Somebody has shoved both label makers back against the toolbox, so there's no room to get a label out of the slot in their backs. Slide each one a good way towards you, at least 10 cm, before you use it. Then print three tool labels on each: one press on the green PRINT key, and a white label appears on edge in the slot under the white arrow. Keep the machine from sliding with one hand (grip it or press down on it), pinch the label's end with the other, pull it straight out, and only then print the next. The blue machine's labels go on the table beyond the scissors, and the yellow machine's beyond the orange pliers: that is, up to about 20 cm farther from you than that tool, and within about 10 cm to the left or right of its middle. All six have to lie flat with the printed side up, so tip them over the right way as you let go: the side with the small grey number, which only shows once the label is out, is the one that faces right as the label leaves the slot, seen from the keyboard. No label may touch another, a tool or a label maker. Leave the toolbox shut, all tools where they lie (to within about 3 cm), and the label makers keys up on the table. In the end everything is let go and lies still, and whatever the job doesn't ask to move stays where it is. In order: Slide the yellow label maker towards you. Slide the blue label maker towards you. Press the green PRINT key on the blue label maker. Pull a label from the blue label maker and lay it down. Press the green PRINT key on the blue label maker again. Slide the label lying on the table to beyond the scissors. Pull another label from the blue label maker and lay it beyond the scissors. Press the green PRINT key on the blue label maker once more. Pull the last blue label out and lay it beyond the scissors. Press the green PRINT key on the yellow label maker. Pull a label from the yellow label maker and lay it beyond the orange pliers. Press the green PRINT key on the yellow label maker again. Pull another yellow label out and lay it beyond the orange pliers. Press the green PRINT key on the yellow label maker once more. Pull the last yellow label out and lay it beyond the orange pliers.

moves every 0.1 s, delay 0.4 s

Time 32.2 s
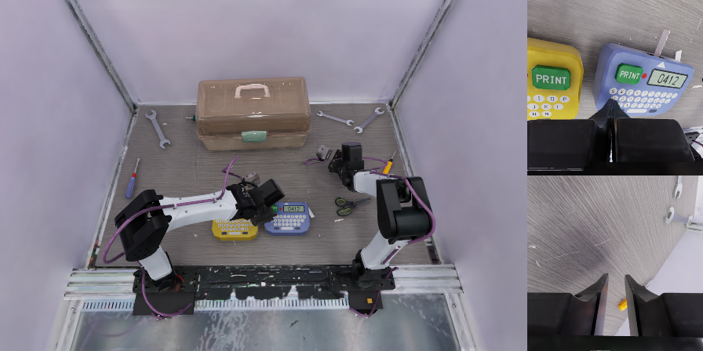C559 R579729400509570570543433561025 L504727345522589541590466526000

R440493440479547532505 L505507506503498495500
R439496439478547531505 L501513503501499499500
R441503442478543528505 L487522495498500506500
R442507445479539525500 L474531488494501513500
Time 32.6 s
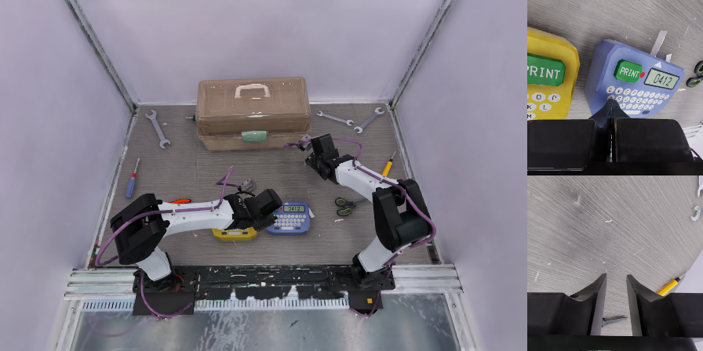C559 R556722391507579560573455551028 L507729344527584547583455533000

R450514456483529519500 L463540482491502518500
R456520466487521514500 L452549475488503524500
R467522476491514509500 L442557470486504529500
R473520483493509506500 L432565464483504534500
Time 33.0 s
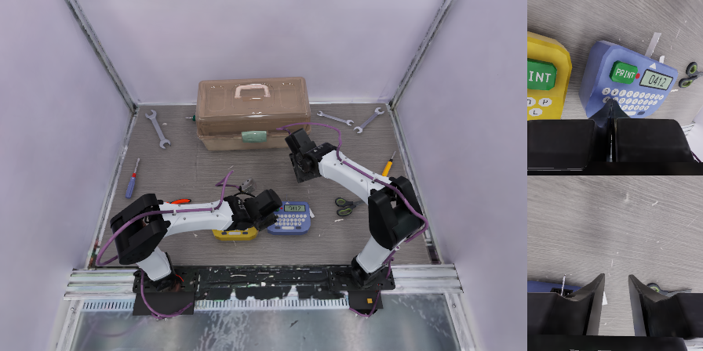C559 R537718379503588547596485523034 L509729345530582549581451533000

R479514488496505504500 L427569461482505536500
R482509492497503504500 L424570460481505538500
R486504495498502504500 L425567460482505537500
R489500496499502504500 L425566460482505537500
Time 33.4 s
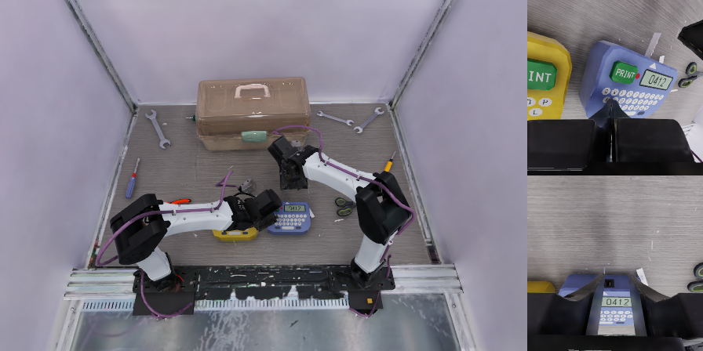C559 R525723371502593537600496505034 L509729345530582549581451533000

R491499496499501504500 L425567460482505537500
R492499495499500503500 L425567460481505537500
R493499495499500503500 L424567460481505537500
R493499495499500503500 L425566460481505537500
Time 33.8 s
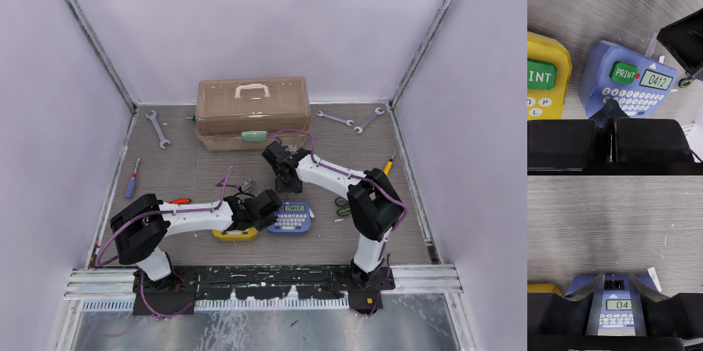C559 R522727370502594535600497502034 L509729345530582549581451533000

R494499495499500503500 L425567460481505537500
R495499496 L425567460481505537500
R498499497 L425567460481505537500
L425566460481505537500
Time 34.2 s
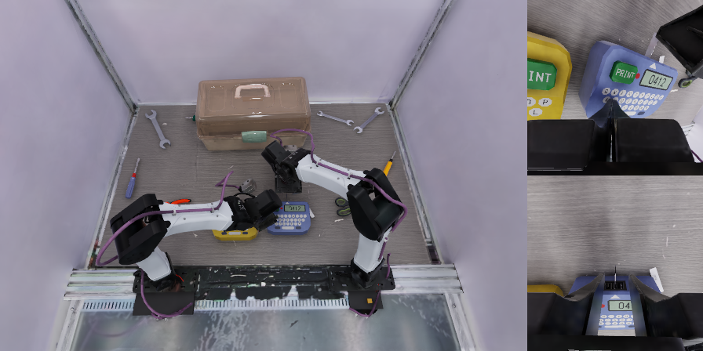C559 R521727370502594535600498501034 L509729345530582549581451533000

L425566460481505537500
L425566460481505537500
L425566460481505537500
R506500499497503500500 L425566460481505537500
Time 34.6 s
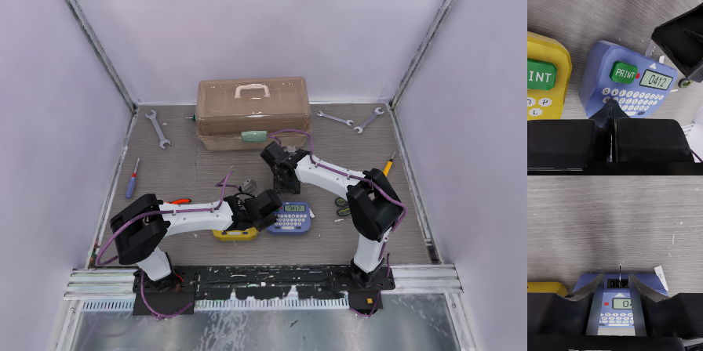C559 R520727369500594534600500501034 L509729345530582549581451533000

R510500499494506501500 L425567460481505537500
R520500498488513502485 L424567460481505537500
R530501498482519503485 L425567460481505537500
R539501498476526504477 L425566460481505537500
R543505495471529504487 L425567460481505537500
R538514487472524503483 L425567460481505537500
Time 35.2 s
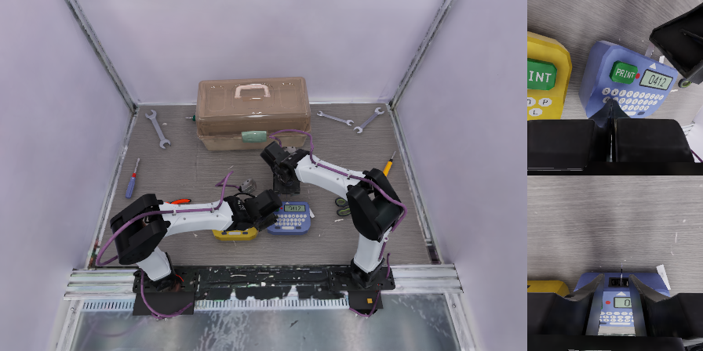C559 R520727368499595532600502499033 L509729345530582549581451533000

R532521481474519502492 L425566460481505537500
R521523477481511501500 L425566460481505537500
R513525478487506500500 L425566460481505537500
R510524479490502499500 L425567460481505537500
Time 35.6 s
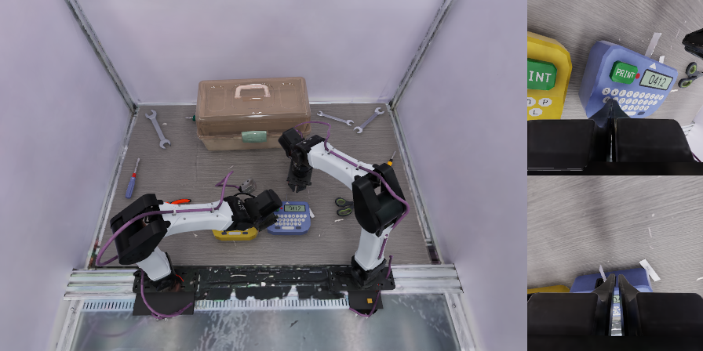C559 R530726371499599516596505474004 L509729345530582549581451533000

R508521485493501499500 L425566460481505537500
R506514492495501499500 L425566460481505537500
R505511494496501499500 L425566460481505537500
R506509494495501499500 L425567460481505537500
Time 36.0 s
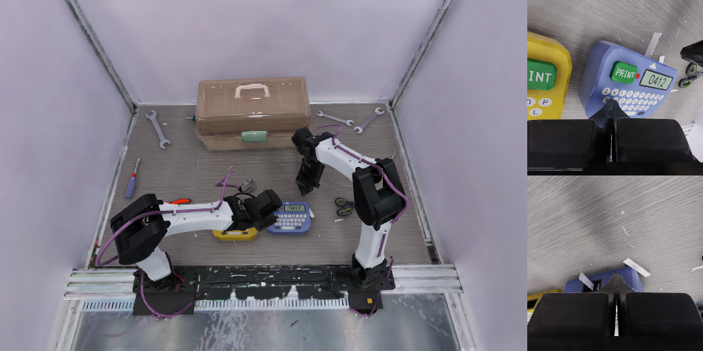C559 R536730368498600503592503462000 L509729345530582549581451533000

R506509493495501499500 L425567460481505537500
R507509492495501498500 L425566460481505537500
R507509492495501498500 L425566460481505537500
R507508493495501498500 L425567460481505537500
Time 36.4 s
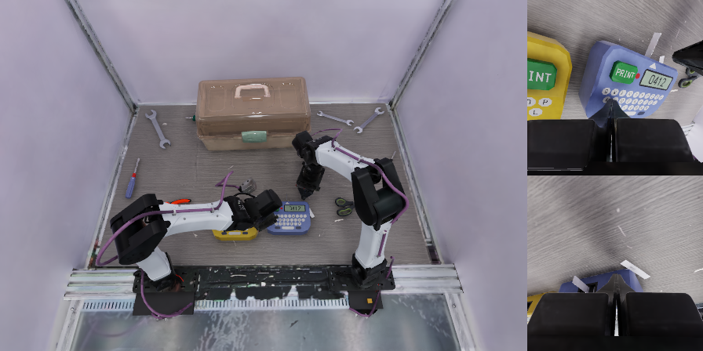C559 R536732367498600502592503462000 L509729345530582549581451533000

R505506494496501498500 L425566460481505537500
R503503496497500499500 L425566460481505537500
R501501497 L425566460481505537500
R501500497 L425566460481505537500
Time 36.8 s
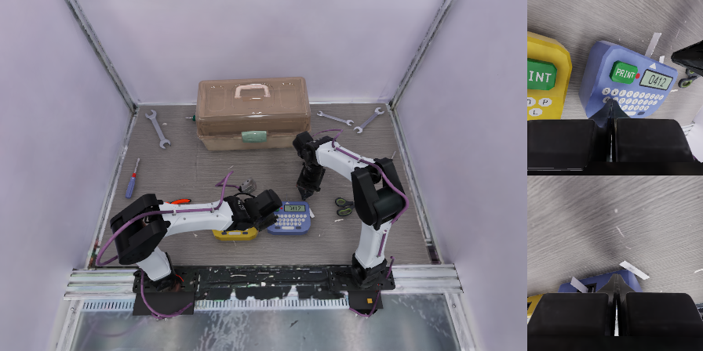C559 R537733366498600501592502461000 L509729345530582549581451533000

R501500498 L425566460481505537500
R501500498 L425566460481505537500
L425567460481505537500
L425567460481505537500
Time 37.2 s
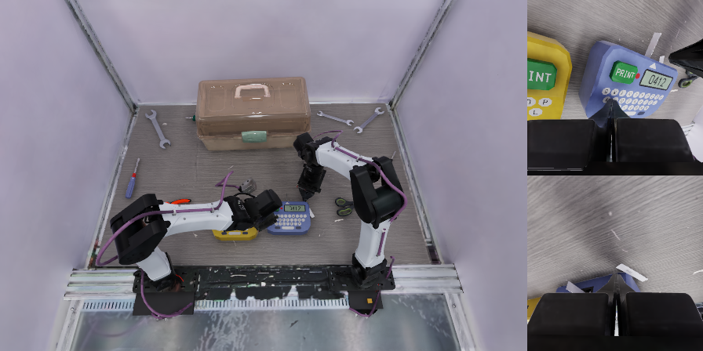C559 R538734366499600499592501460000 L509729345530582549581451533000

L425566460481505537500
L425567460481505537500
R500501499 L425566460481505537500
R501503498 L425567460481505537500
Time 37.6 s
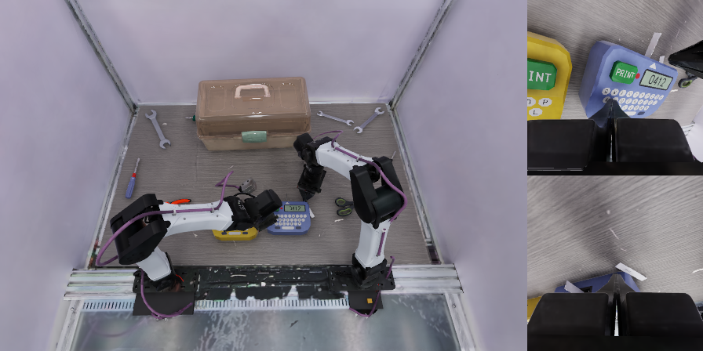C559 R538734365499600498592500460000 L509729345530582549581451533000

R502505497 L425567460481505537500
R502506498 L425567460481505537500
R501505500 L425567460481505537500
R500505502 L425567460481505537500
R499505502503499501500 L425566460481505537500
R498505503503499501500 L425566460481505537500
R498506503 L425566460481505537500
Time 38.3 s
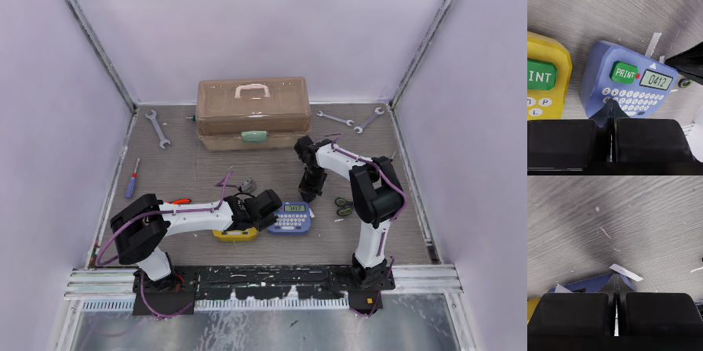C559 R539736363500600495592498460000 L509729345530582549581451533000

R498506503 L425566460481505537500
R498507503 L425566460481505537500
R498508502 L425567460481505537500
R500500500500500500500 L425567460481505537500
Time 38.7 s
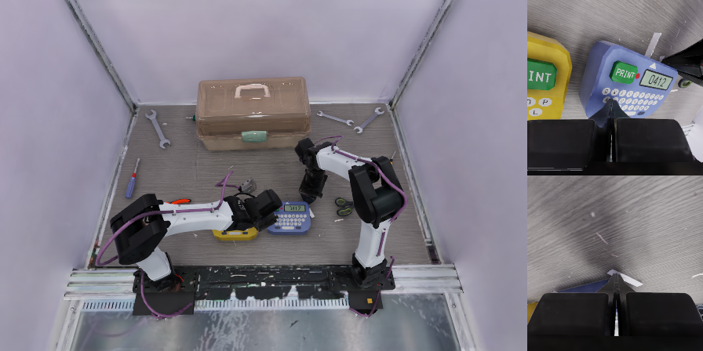C559 R540739363500600496592499460000 L509729345530582549581451533000

L425567460481505537500
R500499500 L425566460481505537500
R500498501 L425566460481505537500
R500497502 L425566460481505537500
R500497502 L425567460481505537500
R500497502 L425566460481505537500
R501496505 L425566460481505537500
R502497508 L425566460481505537500
R505497513 L425566460481505537500
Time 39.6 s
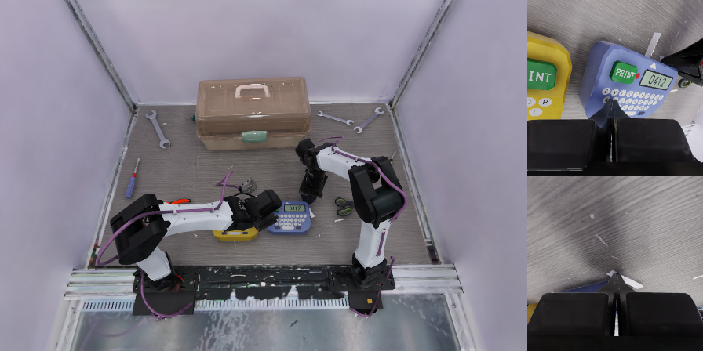C559 R540739363499600496591499459000 L509729345530582549581451533000

R507499520 L425567460481505537500
R509501525 L425567460481505537500
R508502527503499500500 L425566460481505537500
R506502522503498500500 L425567460481505537500
R505502522504498500500 L425567460481505537500
R505502522505498500500 L425567460481505537500
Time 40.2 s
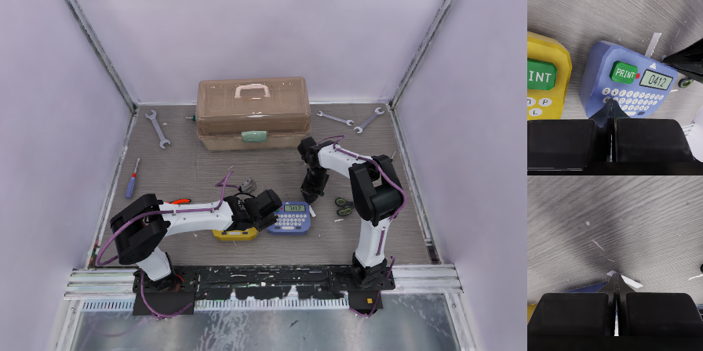C559 R541739364499600494591498458000 L509729345530582549581451533000

R505502524505499499500 L425567460481505537500
R506503525506499499500 L425566460481505537500
R504503523506499499500 L425567460481505537500
R504503523506499499500 L425567460481505537500
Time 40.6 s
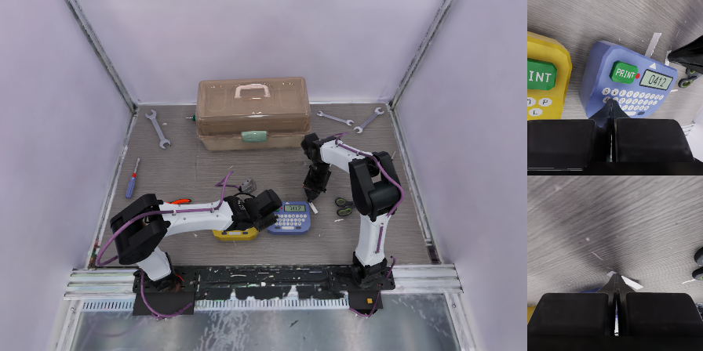C559 R543739367498600491591498459000 L509729345530582549581451533000

R505503524507499499500 L425566460481505537500
R505503524507499498500 L425567460481505537500
R504503522507499498500 L425567460481505537500
R503503521507499498500 L425567460481505537500
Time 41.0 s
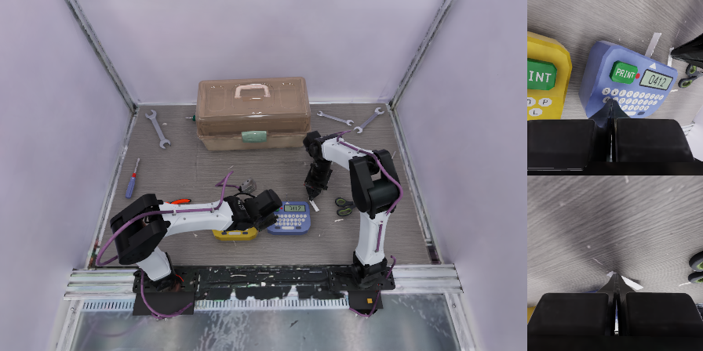C559 R544739369498600490591498459000 L509729345530582549581451533000

R502503520507499498500 L425567460481505537500
R502503520507499498500 L425566460481505537500
R502504520507500498500 L425566460481505537500
R502504519507500498500 L425566460481505537500
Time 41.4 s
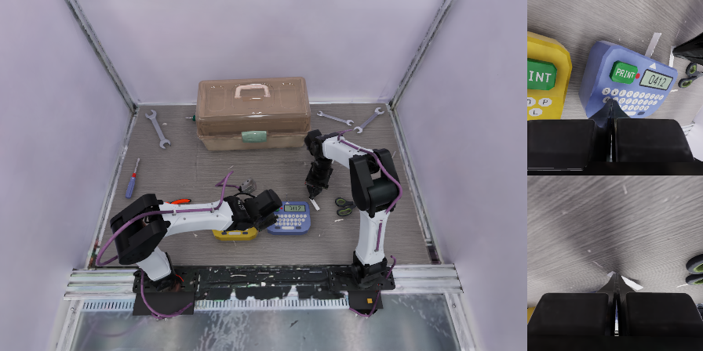C559 R545739370497599490591498459000 L509729345530582549581451533000

R502504516507500498500 L425566460481505537500
R502504515506500499500 L425566460481505537500
R502503514506500499500 L425566460481505537500
R502503514506500499500 L425567460481505537500
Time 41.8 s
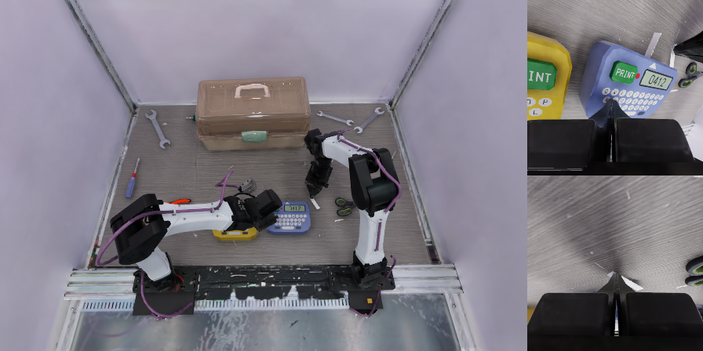C559 R545739371498600490591498460000 L509729345530582549581451533000

R502503513506500499500 L425566460481505537500
R502503513506500498500 L425566460481505537500
R501502513506500498500 L425566460481505537500
R505502516507500498500 L425566460481505537500
R509501519508500498500 L425566460481505537500
R516501525509500498500 L425567460481505537500
R523500531511500497500 L425567460481505537500
R528499534512500497500 L425567460481505537500
R529499534511500496500 L424567460481505537500
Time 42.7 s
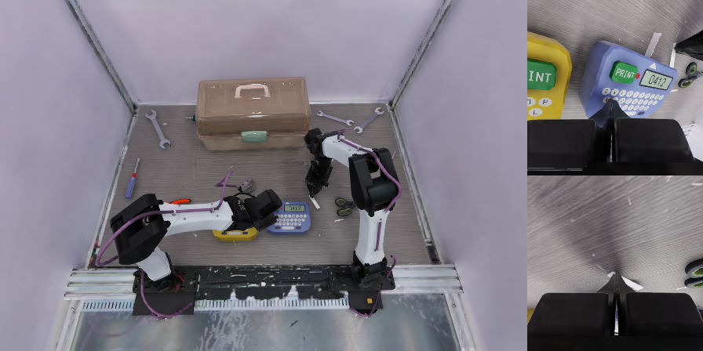C559 R545739372498600491592499460000 L509729345530582549581451533000

R528500532508499496500 L425566460481505537500
R527500532506498496500 L425566460481505537500
R526500531504498497500 L425567460481505537500
R525499527502498498500 L425567460481505537500
